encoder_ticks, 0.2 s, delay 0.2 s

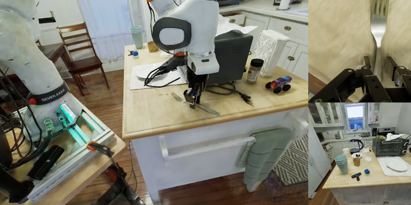R joints -28 27 -19 -126 17 151 27, 370 -406 13, 1 0 -100, 100 8 1, 31. Camera -43 -640 396, 51 59 -62, 69 -71 -11
1734,2356,1829,614,2237,3768,2353,31

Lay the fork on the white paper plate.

1736,2354,1827,614,2234,3762,2357,0
